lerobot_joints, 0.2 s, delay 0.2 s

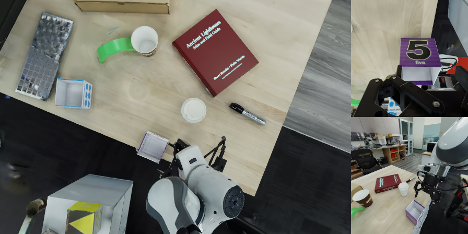R joints 9 17 26 -135 68 164 -110, 450 331 96, 10 49 -86, -98 20 0, 88. Camera 552 320 1026, 4 1 -100, 21 -98 0
{"j1.pos": 9.0, "j2.pos": 16.7, "j3.pos": 26.1, "j4.pos": -135.5, "j5.pos": 68.0, "j6.pos": 163.6, "j7.pos": -110.0, "grip.pos": 100}

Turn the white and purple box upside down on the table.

{"j1.pos": 6.7, "j2.pos": 19.1, "j3.pos": 28.7, "j4.pos": -132.6, "j5.pos": 69.6, "j6.pos": 164.5, "j7.pos": -111.7, "grip.pos": 100}
